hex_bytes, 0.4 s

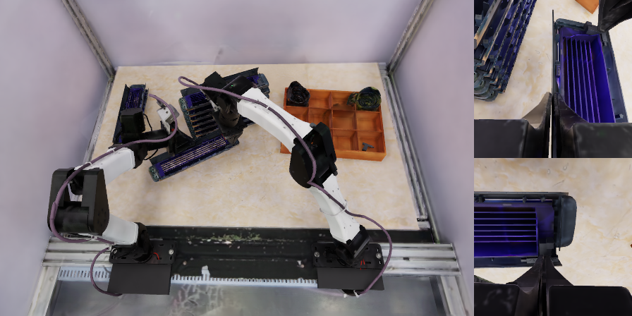R -67 825 516, -19 96 20, 87 7 49, 0. L -190 830 517, 86 32 41, 49 -26 -83, 4. Camera 956, -5 88 48, 100 6 0

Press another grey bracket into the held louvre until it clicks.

8238037AD8048447F6FFF7F57F48038037F37F5FFF
